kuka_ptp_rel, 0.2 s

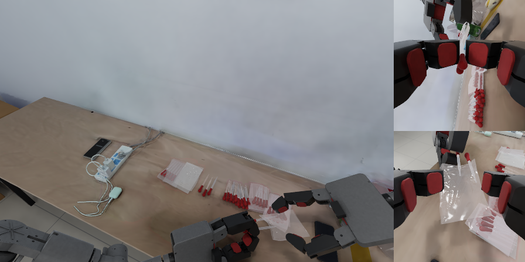R joints 117 -45 67 65 -74 90 -99, 392 -282 151, -1 83 -56, 100 3 2, 52. L joints 42 79 36 -75 96 46 -83, 387 -201 154, 32 -94 -8, -30 -2 -95, 1. Torso joints 592. Base. Camera 133 0 804, 75 0 -66, 0 -100 -1

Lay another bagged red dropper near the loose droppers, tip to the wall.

R: GRIP(41.2)
L: PTP_REL {A1 -0.28, A2 -1.73, A3 0.14, A4 -1.17, A5 0.69, A6 0.44, A7 -0.11}
L: GRIP(0.0)
